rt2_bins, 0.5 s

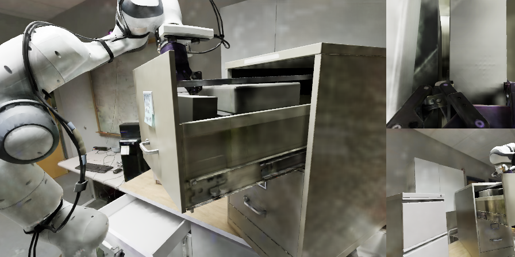R 233 -280 636, -21 -32 -93, -86 51 2, 56. Camera -179 -588 690, 80 55 -23, 55 -83 -5

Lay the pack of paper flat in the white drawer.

0 128 128 127 128 128 128 205
